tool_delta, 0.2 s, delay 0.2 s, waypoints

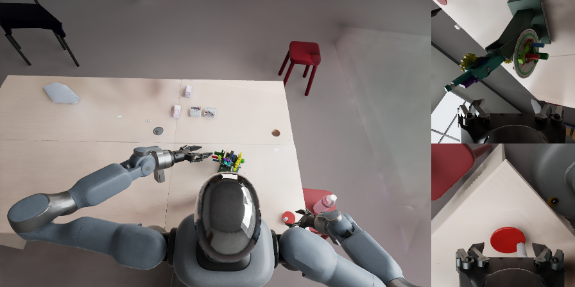R 379 1209 316, -36 87 34, -71 -2 -70, 81. L -31 957 546, 79 42 45, -61 46 65, 80. Camera 1247, 1 85 52, 100 -1 0

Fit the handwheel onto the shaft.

R502500518500500500500 L500500500500500500501
